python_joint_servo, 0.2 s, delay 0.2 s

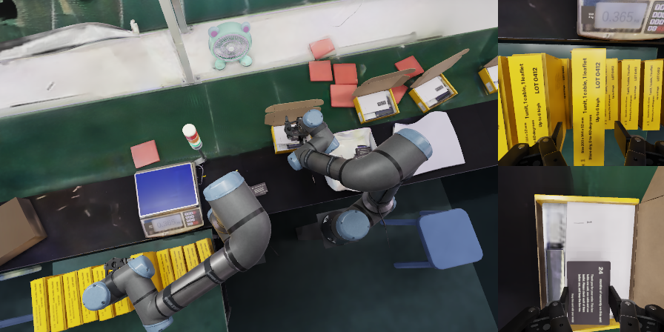R joints -65 -108 -130 -25 86 -63, 491 -165 82, 14 -1 -99, 99 -6 14, 51. L joints 22 -83 -117 -70 90 109, -29 657 282, 0 0 -100, 4 -100 0, 67. Camera 30 210 1485, 24 -6 -97, -21 -98 1
right.servo_j([-1.143, -1.889, -2.271, -0.430, 1.501, -1.098])
right.gripper.move(0.051)
left.servo_j([0.380, -1.453, -2.047, -1.216, 1.571, 1.907])
left.gripper.move(0.067)

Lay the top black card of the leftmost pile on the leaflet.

right.servo_j([-1.152, -1.961, -2.256, -0.373, 1.503, -1.107])
right.gripper.move(0.012)
left.gripper.move(0.068)
